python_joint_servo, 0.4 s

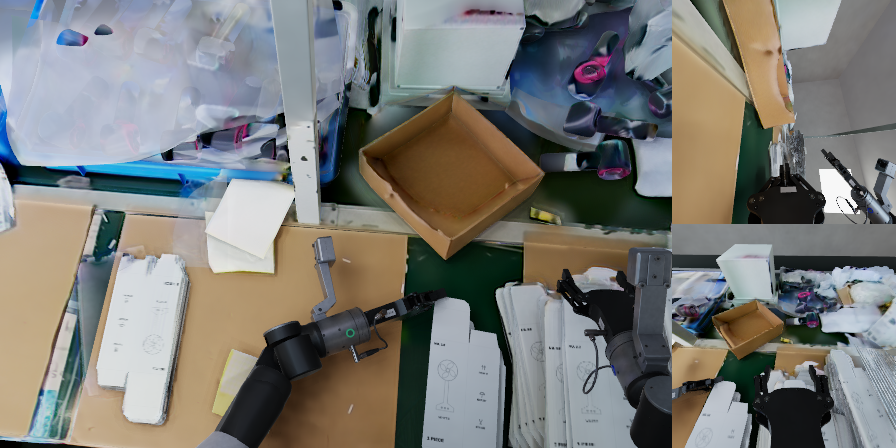R joints -8 12 3 -128 11 65 5, 460 -218 136, 80 13 -59, 15 -99 -2, 70. L joints 0 13 19 -79 -84 38 -16, 439 -16 3, 53 -83 -15, 1 -17 99, 2. Camera 97 93 1052, 38 7 -92, 18 -98 0
right.servo_j([-0.134, 0.217, 0.056, -2.232, 0.196, 1.137, 0.090])
right.gripper.move(0.070)
left.servo_j([0.003, 0.225, 0.337, -1.371, -1.462, 0.659, -0.280])
left.gripper.move(0.002)

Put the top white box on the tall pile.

right.servo_j([0.019, 0.560, 0.034, -2.301, 1.151, 1.191, -0.638])
left.servo_j([0.059, 0.273, 0.241, -1.588, -1.607, 0.746, -0.089])
left.gripper.move(0.000)
